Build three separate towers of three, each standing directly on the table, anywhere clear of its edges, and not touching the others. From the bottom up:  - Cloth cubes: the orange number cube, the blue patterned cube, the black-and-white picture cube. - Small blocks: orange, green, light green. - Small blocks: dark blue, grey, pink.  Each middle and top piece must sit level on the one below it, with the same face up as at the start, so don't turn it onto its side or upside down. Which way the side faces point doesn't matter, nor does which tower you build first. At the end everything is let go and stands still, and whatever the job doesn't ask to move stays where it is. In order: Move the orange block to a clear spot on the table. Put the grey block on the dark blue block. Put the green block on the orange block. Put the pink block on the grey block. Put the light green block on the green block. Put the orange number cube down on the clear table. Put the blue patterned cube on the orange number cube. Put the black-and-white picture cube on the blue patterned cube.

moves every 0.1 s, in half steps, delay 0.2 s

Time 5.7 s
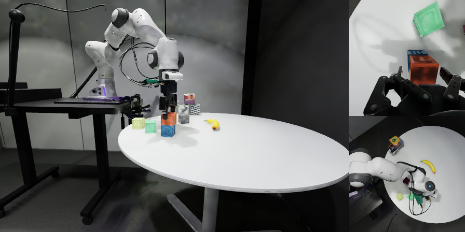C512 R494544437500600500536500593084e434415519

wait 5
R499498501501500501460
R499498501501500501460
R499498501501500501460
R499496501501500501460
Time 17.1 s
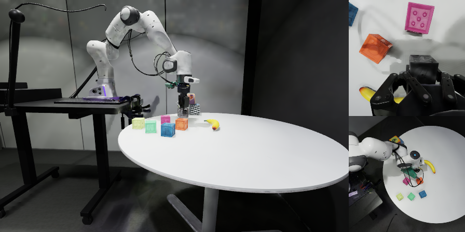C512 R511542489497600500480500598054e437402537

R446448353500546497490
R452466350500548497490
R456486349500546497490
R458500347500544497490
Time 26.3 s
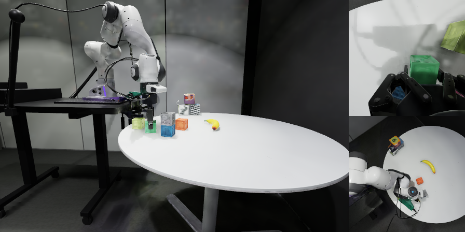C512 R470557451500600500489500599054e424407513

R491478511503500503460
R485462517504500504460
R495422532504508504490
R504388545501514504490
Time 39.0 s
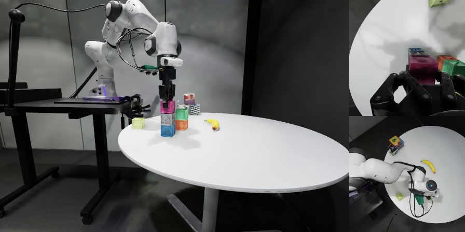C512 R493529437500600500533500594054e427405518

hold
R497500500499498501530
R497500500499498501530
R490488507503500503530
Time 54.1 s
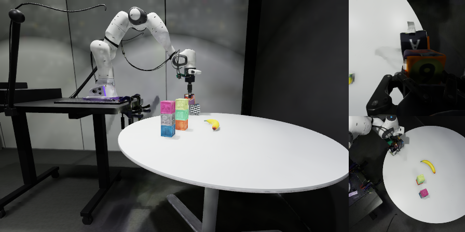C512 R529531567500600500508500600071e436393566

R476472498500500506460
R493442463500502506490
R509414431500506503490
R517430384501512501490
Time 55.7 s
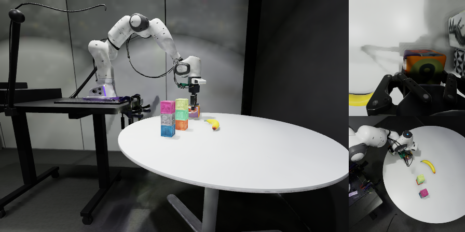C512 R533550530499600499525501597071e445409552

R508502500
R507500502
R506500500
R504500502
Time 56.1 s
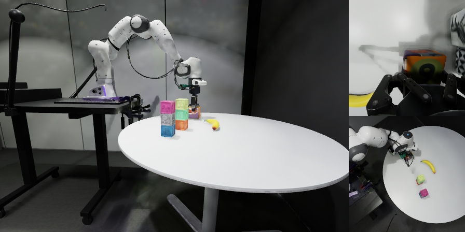C512 R534550530499600499525501597071e446410552

hold
hold
hold
hold
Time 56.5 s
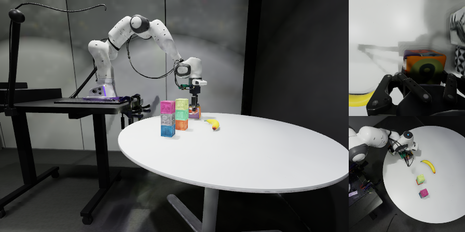C512 R535550530500600500524500597071e446410551

hold
hold
R499500501499500501514
R500500500499500501513
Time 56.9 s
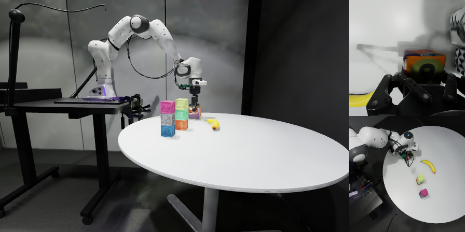C512 R535550530500600500524500597071e446410551

R500500500499500501513
R500500500499500501506
R486488502500500506500
R473478506500500508500
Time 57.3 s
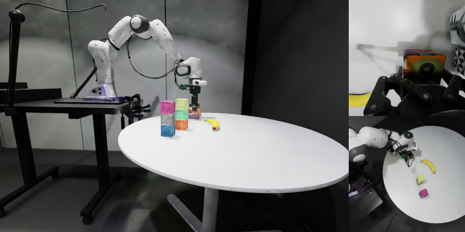C512 R535550530500600500524500597084e446410551

R473452506500500508500
R477426505501500507500
R485402539500492506500
R489388573500484506500
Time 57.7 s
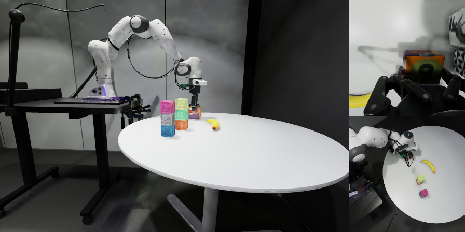C512 R535548531498600501524500597083e445408552

R499402622500474503500
R506420652499466501500
R510452659496464501500
R511476652494466500500
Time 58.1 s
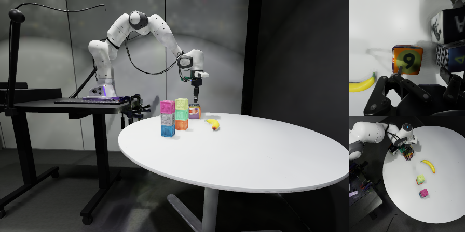C512 R539534545500600503515498599083e443403557

R503512608493474501500
R501538565493484501500
R499548520493492501500
R503552494
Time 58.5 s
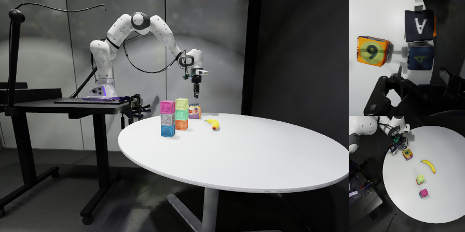C512 R541533568500600502499498600083e443402564

R506542486
R509528486
R509514486
R507504487
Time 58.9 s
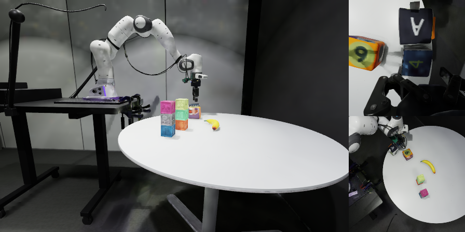C512 R540540569498600502497498600083e445405565

R507500487
R505498487
R505500487
R503500486
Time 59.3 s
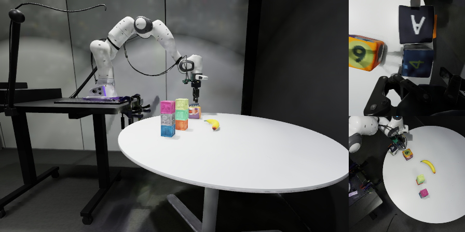C512 R541541569499600502497498600083e445406565

R503500489
R502500493
hold
hold
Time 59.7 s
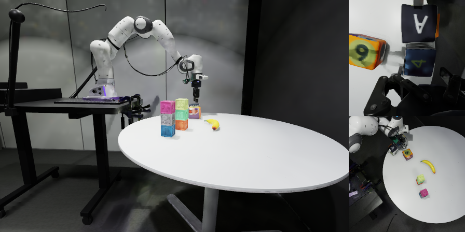C512 R541541567499600500497500600083e445406565

hold
hold
R490494501500506500500
R483488502500510500500
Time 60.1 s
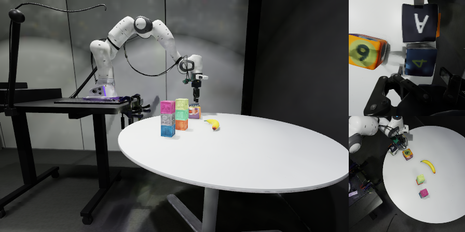C512 R542541567500600499498501600083e445406565

R480498502501512501500
R477510502501510501500
R480512502501508501500
R483512502
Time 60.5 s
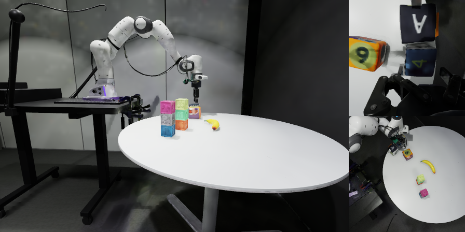C512 R541541567499600499502501600083e445406565

R487508504
R490504504
R491500505
R491498505
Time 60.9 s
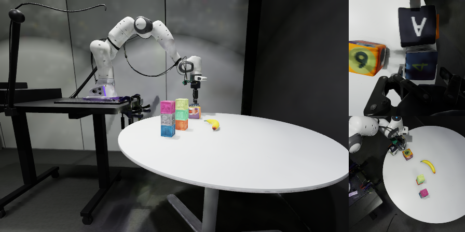C512 R540543567499600499504501600083e445407565

R493498504
R493498504
R494496503
R497494503
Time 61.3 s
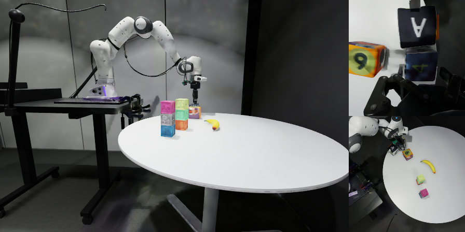C512 R539544567499600500505500600083e445407565

R497494503
R497494500
R497494500
R497496500
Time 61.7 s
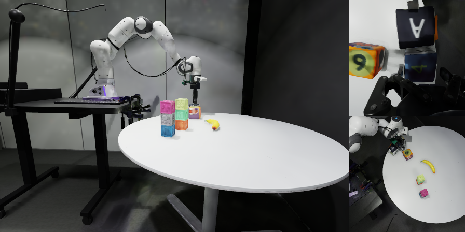C512 R539544568499600500505500600083e445407566

hold
hold
hold
hold
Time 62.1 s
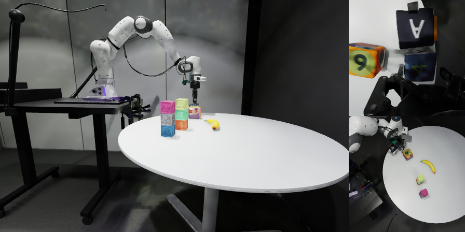C512 R539543568499600500505500600083e445406566

R506506500500498497500
R511512500
R511518500
R513526499500500497500
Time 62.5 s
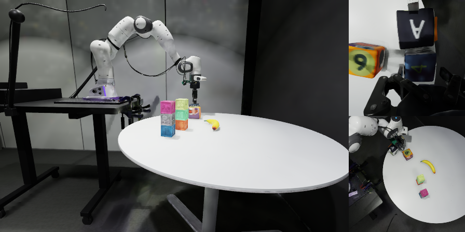C512 R539543568500600500504500600083e445406566

R508540500
R503554500
R500556500500500500500
R500550500
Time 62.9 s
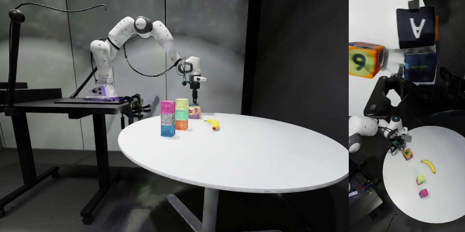C512 R539545568500600500504500600083e446407566

R506536500
R510522499
R513514499
R514512500
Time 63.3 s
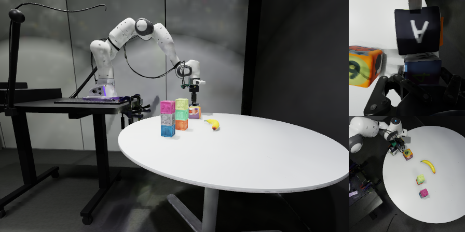C512 R537550568499600500504500600083e447409566

R514512500
R514512500
R514512500
R511512500
R508508500
R506506500
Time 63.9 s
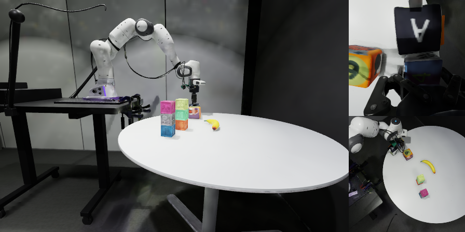C512 R538551568500600500504500600083e447410566

hold
hold
hold
hold
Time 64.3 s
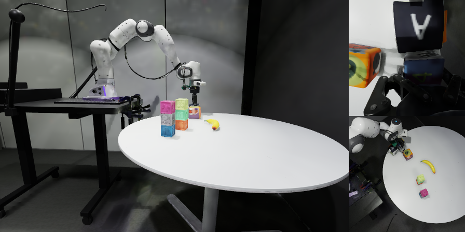C512 R539552568500600500504500600083e448412566

R497498500
R497498500
R497498500
R497498500
R497498500
R497498500
R497498500500500503460
R497496500500500503460
R497496500500500503460
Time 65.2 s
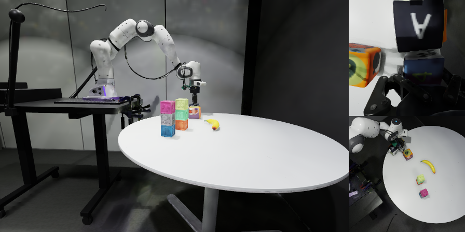C512 R539552568500600500504500600081e448412566

R497498500500500503460
R487482501500500506460
R480466499500500506460
R480420499500500506460
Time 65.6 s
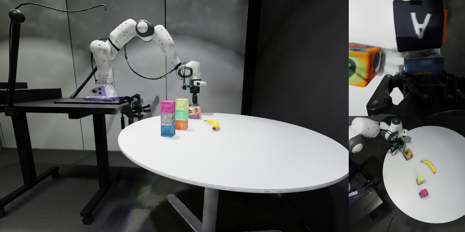C512 R539552568500600500504500600070e447411566

R484378501
R483338500
R480314499
R476336457500506500490
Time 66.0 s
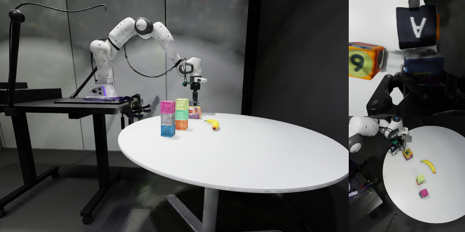C512 R540540568498600500504500600070e444405565

R471368414500512500490
R467428363501520499490
R468474332501526499490
R466518334503526500490
